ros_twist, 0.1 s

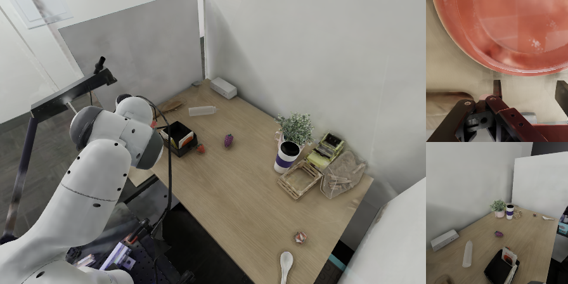R 441 618 15, 3 41 -91, -99 12 2, 60. Camera 212 -241 868, 45 43 -78, 70 -72 0

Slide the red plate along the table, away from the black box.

twist: {linear: {x: -0.007, y: -0.036, z: 0.007}, angular: {x: -0.03, y: -0.01, z: 0.01}}
gripper: {position: 0.060}
